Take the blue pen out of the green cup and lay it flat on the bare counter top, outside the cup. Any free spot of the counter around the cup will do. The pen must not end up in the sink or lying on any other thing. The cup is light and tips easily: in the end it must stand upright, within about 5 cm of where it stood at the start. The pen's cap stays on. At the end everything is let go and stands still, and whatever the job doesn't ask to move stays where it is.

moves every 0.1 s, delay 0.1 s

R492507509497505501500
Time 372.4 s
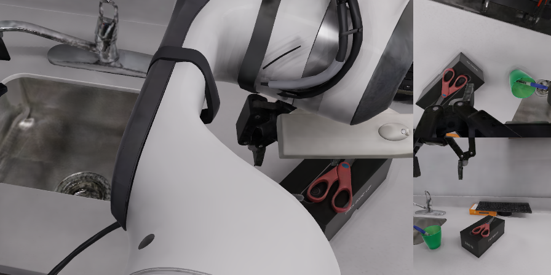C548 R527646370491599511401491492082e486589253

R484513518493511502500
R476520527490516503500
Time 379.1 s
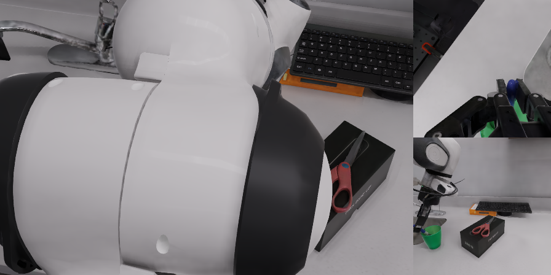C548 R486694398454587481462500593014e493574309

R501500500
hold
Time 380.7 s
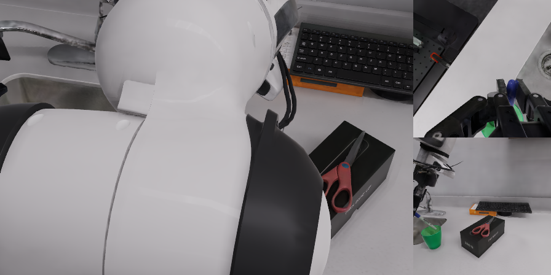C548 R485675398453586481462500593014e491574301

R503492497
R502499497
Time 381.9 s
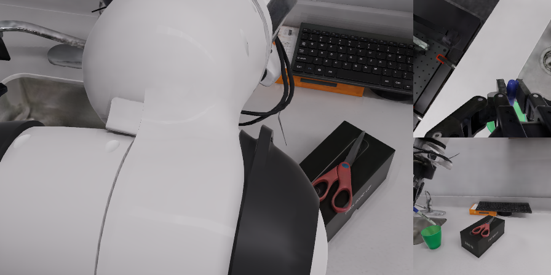C548 R484671398458589481467505594014e490574298

R477513490504515478490
R478516489505516478490
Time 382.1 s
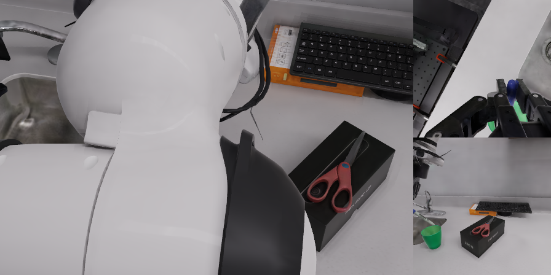C548 R481672398465592482474509596014e488574296

R479519488505516478490
R480522489505516478490
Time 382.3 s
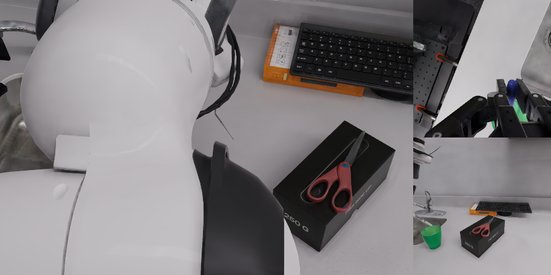C548 R477674396475595484483512598014e486574292

R481525490505516478490
R482527491505516479490
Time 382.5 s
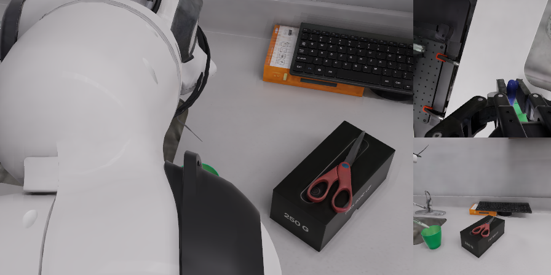C548 R474677395485598486492513599014e483575290

R483529491505515479490
R485531492504515479490
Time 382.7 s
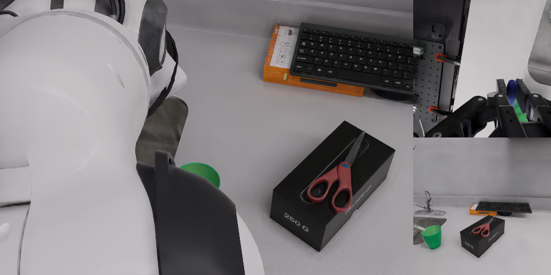C548 R471681394494599487502513599014e481575289

R486533493504515479490
R487536496504515480490
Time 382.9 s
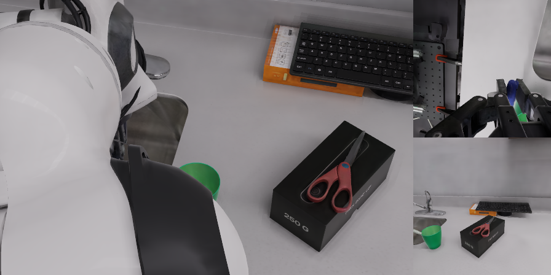C548 R468684392505599488511512599014e479575289

R488540498504515480490
R489543500503515481490
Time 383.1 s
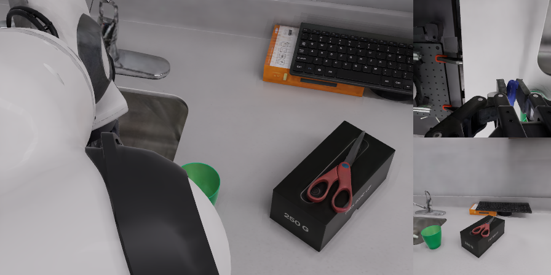C548 R466689391516598488520509598014e477575291

R489546501502514482490
R500500500500500500490
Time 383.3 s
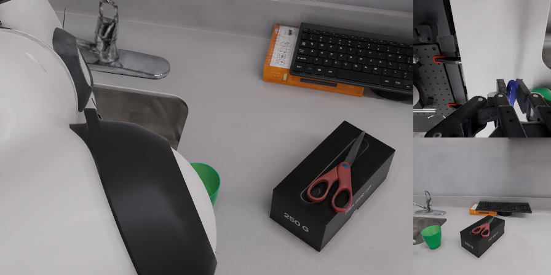C548 R466693390523596487528506596014e476575294

R500500500500500500490
hold
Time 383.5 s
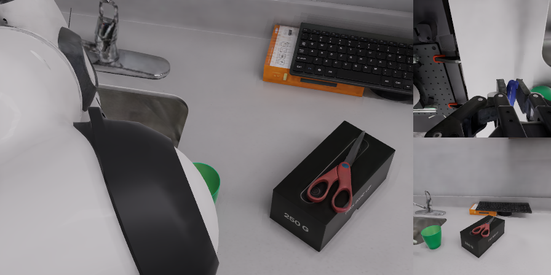C548 R466693390523596487528506596014e476575294

hold
hold
